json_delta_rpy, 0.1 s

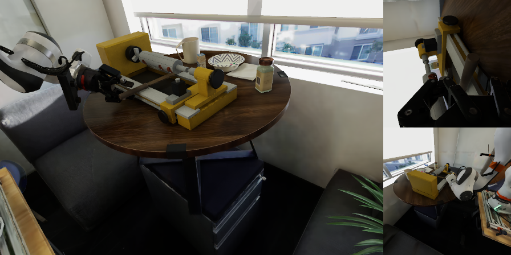R 519 10 64, 49 -83 -29, -3 31 -95, 50. Camera 218 -588 370, 54 59 -60, 67 -73 -11

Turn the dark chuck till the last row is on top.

{"arm": {"position": {"x": -2.8, "y": 4.9, "z": 5.9}, "rotation": {"roll": 0.4, "pitch": 0.6, "yaw": 1.1}, "grip": 1.00}}
